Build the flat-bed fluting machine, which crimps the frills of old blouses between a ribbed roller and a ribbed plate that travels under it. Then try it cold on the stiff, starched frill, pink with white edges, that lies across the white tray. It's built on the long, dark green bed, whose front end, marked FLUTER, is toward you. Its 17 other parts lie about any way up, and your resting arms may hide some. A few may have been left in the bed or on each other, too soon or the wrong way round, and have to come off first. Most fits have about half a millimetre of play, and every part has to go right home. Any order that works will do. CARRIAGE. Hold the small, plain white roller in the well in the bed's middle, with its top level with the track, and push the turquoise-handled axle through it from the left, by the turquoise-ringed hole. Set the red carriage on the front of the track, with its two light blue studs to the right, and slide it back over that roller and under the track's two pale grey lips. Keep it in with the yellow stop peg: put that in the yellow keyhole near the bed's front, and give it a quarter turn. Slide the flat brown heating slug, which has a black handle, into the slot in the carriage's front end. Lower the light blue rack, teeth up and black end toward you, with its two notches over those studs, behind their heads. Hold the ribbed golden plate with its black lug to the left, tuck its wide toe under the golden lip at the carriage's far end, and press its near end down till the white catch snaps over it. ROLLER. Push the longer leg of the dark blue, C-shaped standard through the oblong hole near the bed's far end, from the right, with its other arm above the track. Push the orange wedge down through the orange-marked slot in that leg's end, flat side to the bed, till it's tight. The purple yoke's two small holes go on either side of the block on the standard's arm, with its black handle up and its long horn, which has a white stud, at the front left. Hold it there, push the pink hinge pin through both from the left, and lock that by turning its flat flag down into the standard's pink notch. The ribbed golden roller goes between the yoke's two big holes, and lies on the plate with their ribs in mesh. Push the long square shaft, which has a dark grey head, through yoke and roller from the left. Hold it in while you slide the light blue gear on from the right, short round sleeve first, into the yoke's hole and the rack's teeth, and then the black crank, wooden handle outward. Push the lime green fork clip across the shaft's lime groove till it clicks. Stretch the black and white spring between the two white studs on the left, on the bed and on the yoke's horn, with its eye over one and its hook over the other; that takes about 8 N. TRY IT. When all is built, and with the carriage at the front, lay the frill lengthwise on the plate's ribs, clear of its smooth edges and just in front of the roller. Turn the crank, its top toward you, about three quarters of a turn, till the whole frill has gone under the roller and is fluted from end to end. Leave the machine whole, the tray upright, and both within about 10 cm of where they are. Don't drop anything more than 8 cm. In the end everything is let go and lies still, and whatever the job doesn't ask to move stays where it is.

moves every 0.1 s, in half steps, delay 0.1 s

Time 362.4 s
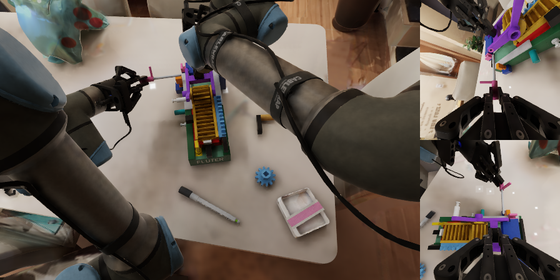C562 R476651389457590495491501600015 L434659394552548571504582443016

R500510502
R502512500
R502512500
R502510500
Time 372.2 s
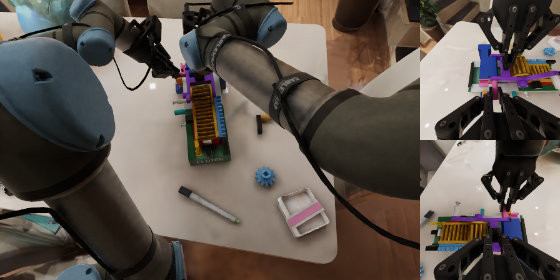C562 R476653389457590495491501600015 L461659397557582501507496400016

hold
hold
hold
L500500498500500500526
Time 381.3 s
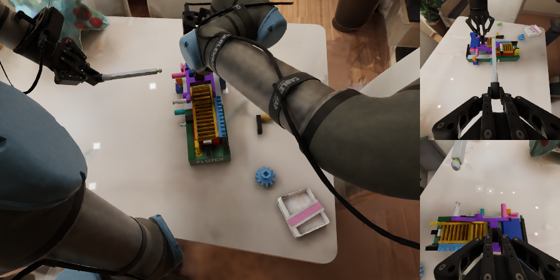C562 R476653389457590495491501600015 L412630371549587504507500400022

hold
hold
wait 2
L502520504
L508572510
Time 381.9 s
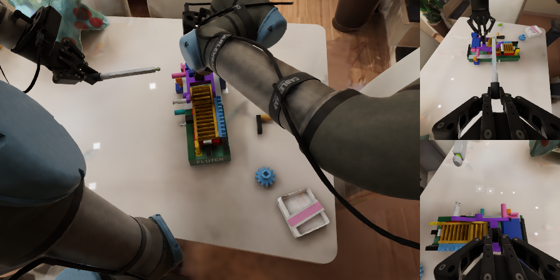C562 R476653389457590495491501600015 L411629372550587505508501400022

L519636515
L532674507
L538666498
L530616493
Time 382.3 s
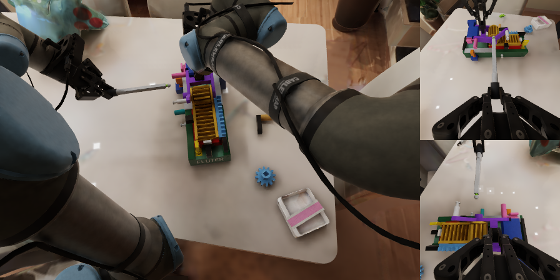C562 R476653389457590495491501600015 L414652373550587505508501400022

L516556497
L504514500
hold
hold
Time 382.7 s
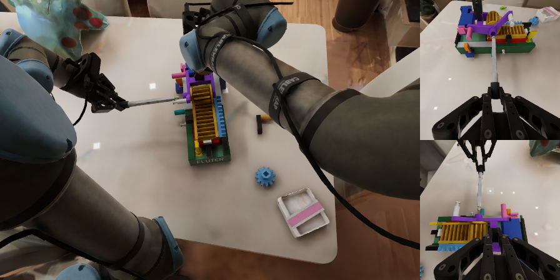C562 R476653389457590495491501600015 L417663373550587505508501400022

hold
L510500500
L516500501
L522500501
L520500503
L522498503
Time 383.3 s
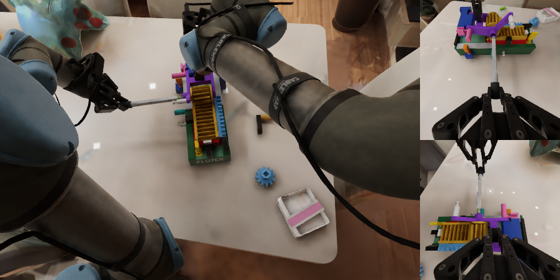C562 R476653389457590495491501600015 L420664373550587505508501400022

L522498503
L522498501
L520498501
L512498501
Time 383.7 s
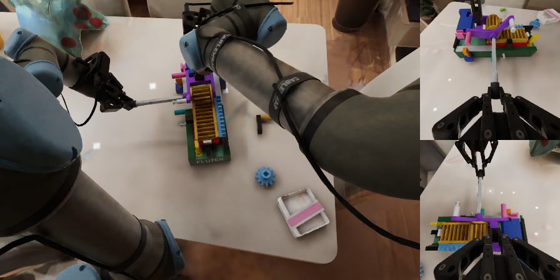C562 R476653389457590495491501600015 L424664373550587505508500400022

L512498503
L512498503
L514498503
L512500501
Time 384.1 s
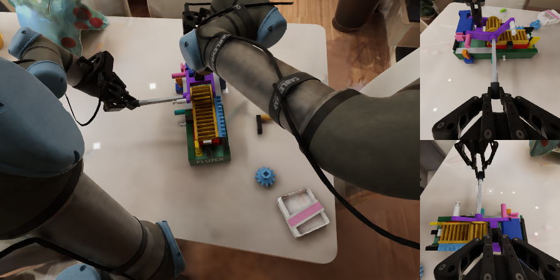C562 R476653389457590495491501600015 L426663373550587505508501400022

L512498501
L512498501
L510498500
L508498500
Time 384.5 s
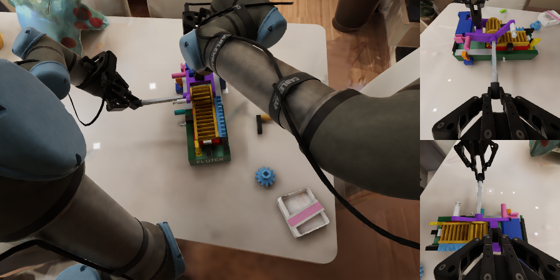C562 R476653389457590495491501600015 L428664374550587505508501400022

L508498500
L508498502
L508498502
L506498502
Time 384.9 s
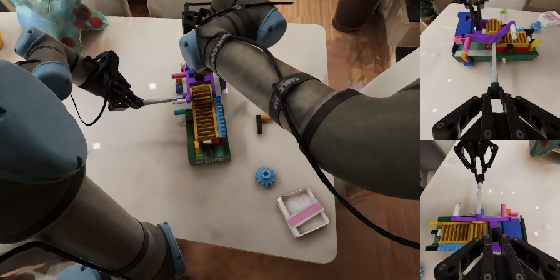C562 R476653389457590495491501600015 L429664374550587505508501400022

L506500500
L504500500
L504500500
L504498500
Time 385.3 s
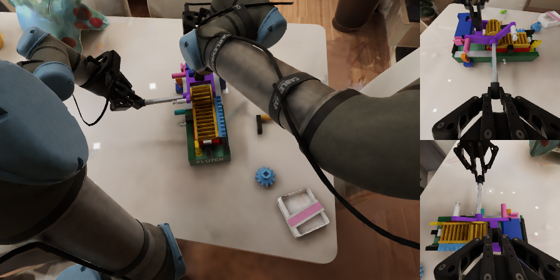C562 R476653389457590495491501600015 L430664374550587505508501400022

L506498500
L506498500
L506498500
L506498502
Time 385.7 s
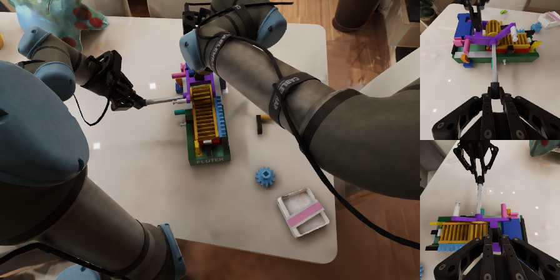C562 R476653389457590495491501600015 L431664374550587505508501400022

L506498502
L506498502
hold
hold
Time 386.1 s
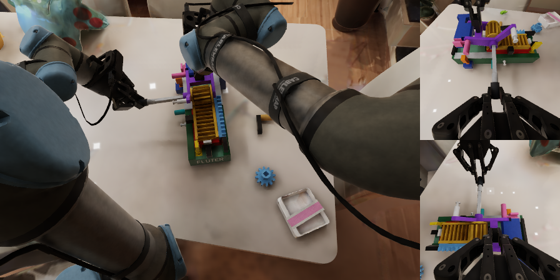C562 R476653389457590495491501600015 L432664374550587505508501400022

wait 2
L508498500
L518498501498500500490
L524500501496500500490
L524500503
L524502503
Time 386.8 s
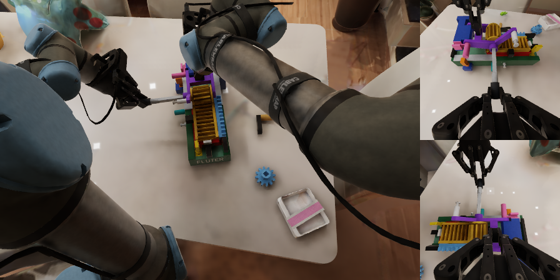C562 R476653389457590495491501600015 L435663374550587504508500400022

L524500503
L526500501
L524502501
L526502501
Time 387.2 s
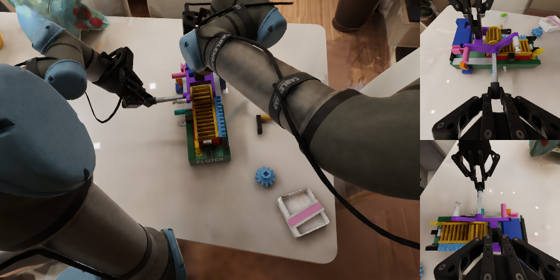C562 R476653389457590495491501600015 L440663375550587503508499400022

L524500503
L526502501
L524502501
L526502501
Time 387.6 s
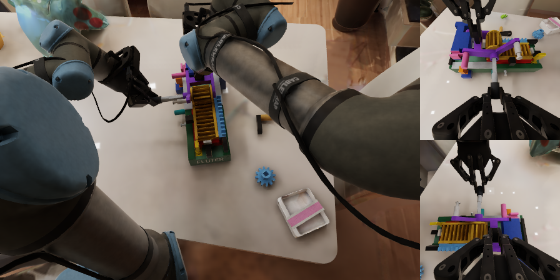C562 R476653389457590495491501600015 L444663375550587503508499400022

L524502501
L526502501
L524502501
L526502501
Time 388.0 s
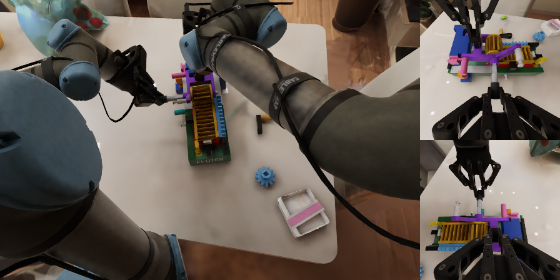C562 R476653389457590495491501600015 L448663375550587503508499400022

L524502501
L516502501
L514502501
L514502501
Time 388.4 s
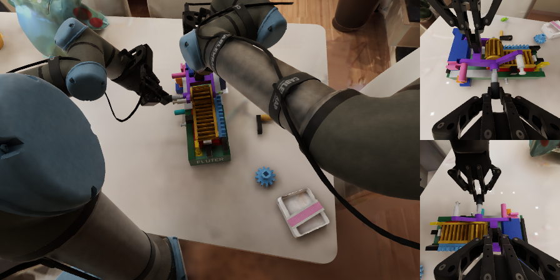C562 R476653389457590495491501600015 L452663376550587503508499400022

L518502501
L516502501
L514502501
L512502501
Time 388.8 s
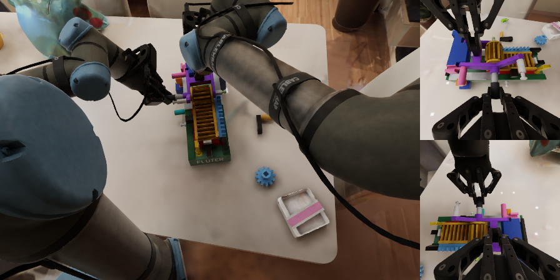C562 R476653389457590495491501600015 L454663376550587503508499400022

L512502501
L510500500
L510500500
L508500500
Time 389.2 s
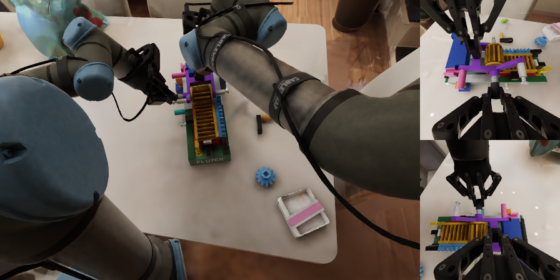C562 R476653389457590495491501600015 L457663376550587503508499400022

L510500500
L508502500
L508502500
L506502500
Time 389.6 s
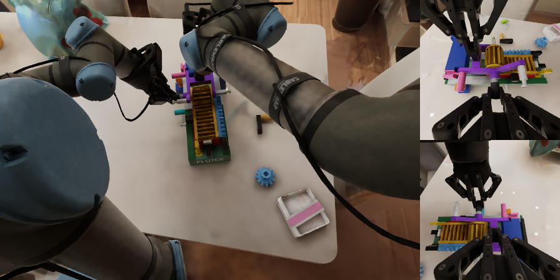C562 R476653389457590495491501600015 L458663376550587503508499400022

L506502500
L504502500
L506502500
L506500500
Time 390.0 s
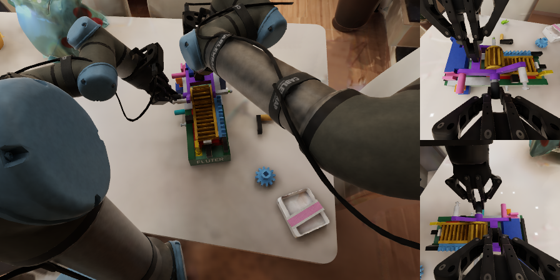C562 R476653389457590495491501600015 L459663376550587503508499400022

L506500500
L504500500
L506502500
L506502500
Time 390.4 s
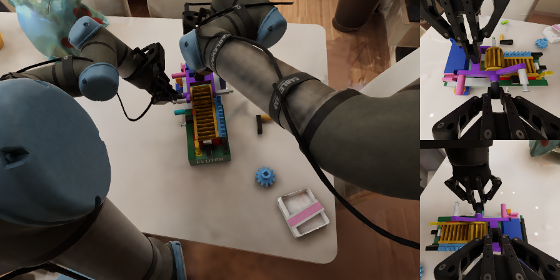C562 R476653389457590495491501600015 L460663376550587503508499400022

L506502500
hold
hold
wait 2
R500500500500500500519
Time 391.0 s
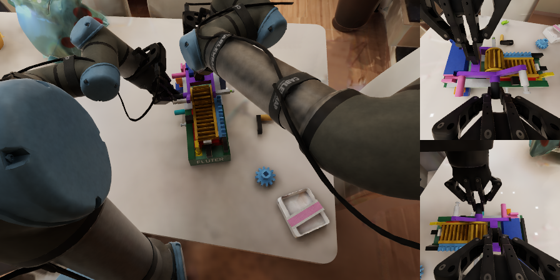C562 R476653389457590495491501600015 L461663376550587503508499400022

R500500500500500500519
R500500500500500500519
R500500500500500500509
R506488500
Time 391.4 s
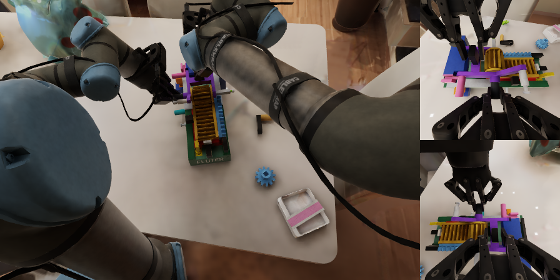C562 R476653389457590495491501600034 L461663376550587503508499400022

R512478501
R514470501
R514470503500500500512
R514468503500500500512
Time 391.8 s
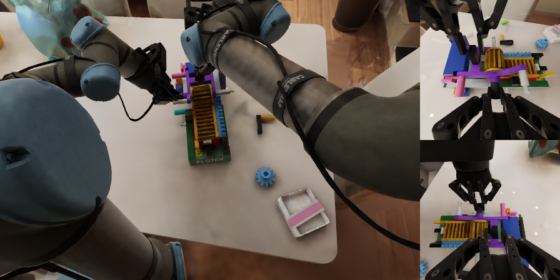C562 R478650389457590495491501600035 L461663376550587503508499400022

R516468503500500500511
R510478500
R504490500
hold
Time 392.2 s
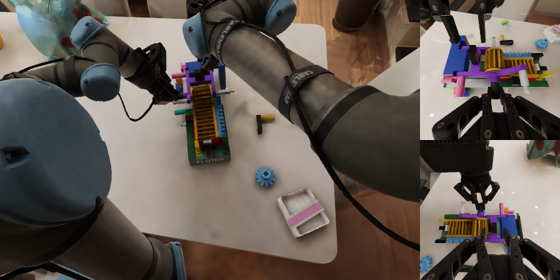C562 R480646389457590495491501600046 L461663376550587503508499400022

hold
R510484466504496492500
R535456391509488472500
R568434323516478455500
R572440333516480457500
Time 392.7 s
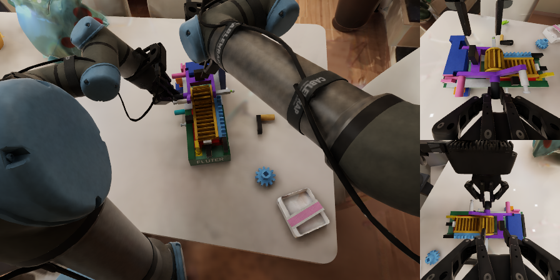C562 R484641378466594496487499599046 L461664376550587503508499400022

R546468410511488476500
R513494475502498492500
hold
hold
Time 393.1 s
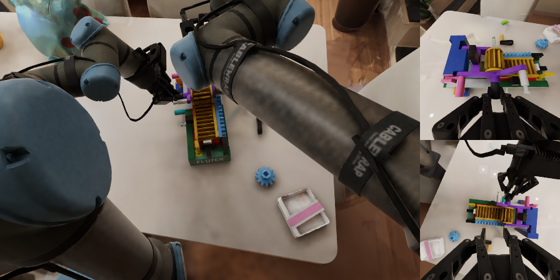C562 R491635362481598500480496598046 L461664376550587503508499400022

R500504500
hold
hold
hold
R503510478502496494500
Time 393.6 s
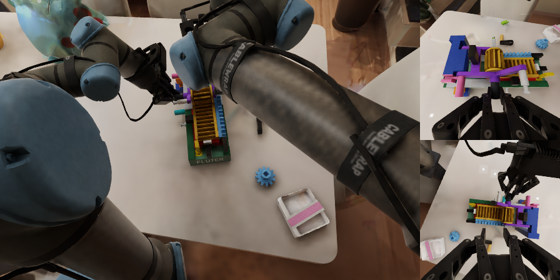C562 R491635362481598500480496598046 L461664376550587503508499400022

R517530427505490476500
R542552362510482454500
R572560325517476439500
R594556330523470435500
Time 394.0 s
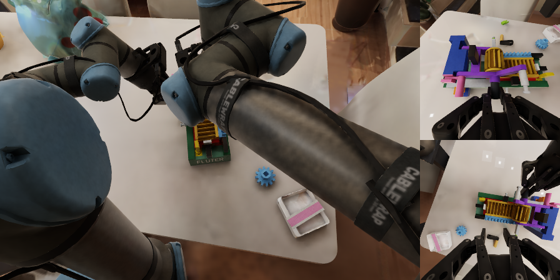C562 R496642347499600503472497596046 L461664376550587503508499400022

R596544364527470443500
R574526415520476463500
R538510464511488484500
R510500492
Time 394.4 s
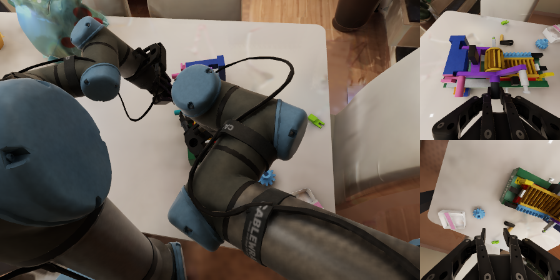C562 R510649325527594518456496590046 L461664376550587503508499400022

hold
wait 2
R509534484502498490500
R530606453509488470500
R557662428516480453500
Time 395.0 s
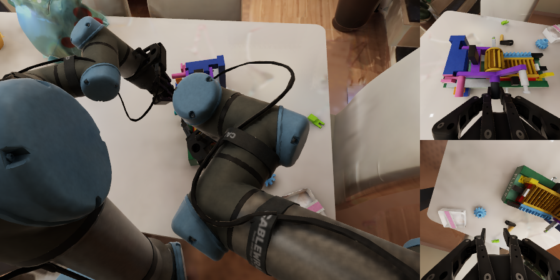C562 R512653323531593520454496589046 L461664376550587503508499400022

R561644435518478455500
R537572468511488476500
R510520490504496492500
hold
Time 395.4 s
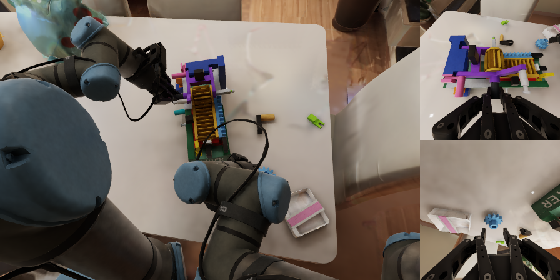C562 R520673313548582532444500583046 L461664376550587503508499400022

hold
hold
hold
R506510504
R512520509
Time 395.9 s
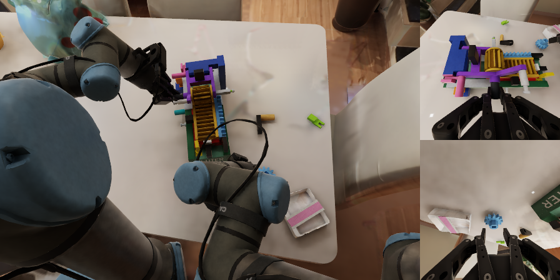C562 R520674313548581532445500583046 L461664376550587503508499400022

R514522509
R514522509
R514522507
R514518507
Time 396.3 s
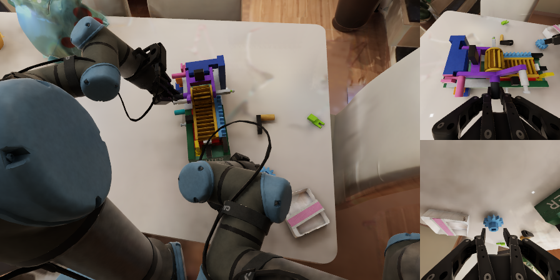C562 R522677315548581532445500583046 L461664376550587503508499400022

R512516505
R512516507
R512520507
R508512504
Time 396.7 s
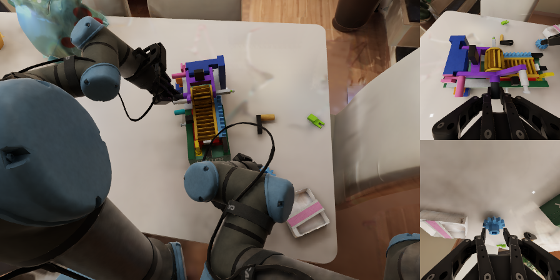C562 R524680316548581532445500583046 L461664376550587503508499400022

R504506500
R502500498500500500460
R502500500500500500460
R500500500500500500460
